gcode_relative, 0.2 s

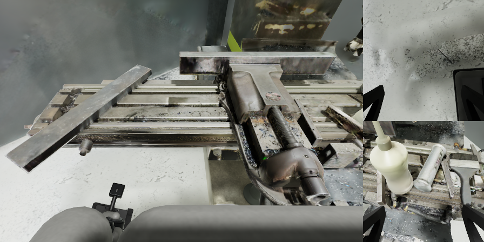R 263 -550 187, 82 17 -55, 20 -98 -1, 89. L 279 308 -360, 47 16 -87, -9 -97 -23, 89. Base. Camera 63 61 362, 69 0 -72, 0 -100 1

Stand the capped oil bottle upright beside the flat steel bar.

T1 G91 G1 X8.0 Y26.4 Z-26.1 A0.8 B-5.8 C-3.2 S89.0
